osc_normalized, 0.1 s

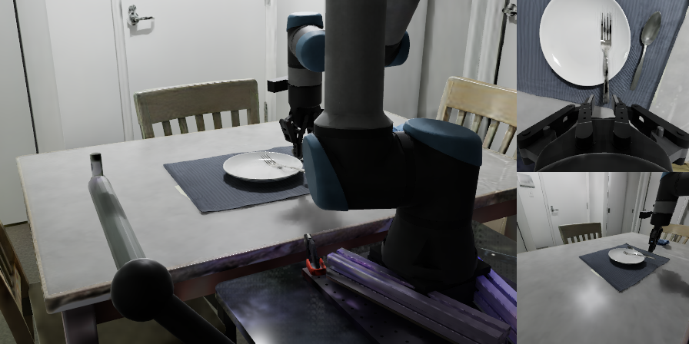R 447 -27 94, 1 -4 -100, 20 -98 4, 32. Camera -596 600 504, 84 -41 -36, -44 -90 0

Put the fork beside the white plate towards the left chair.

[0.007, 0.020, 0.000, -0.016, -0.004, 0.008, 0.24]
